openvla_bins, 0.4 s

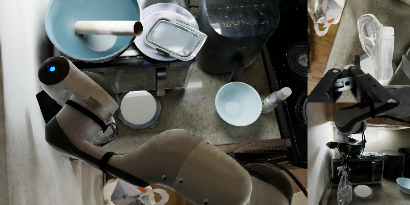R -203 39 896, 2 31 95, -45 -85 29, 63. Camera 1126, 0 -29 -96

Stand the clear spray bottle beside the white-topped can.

128 128 128 128 129 128 11
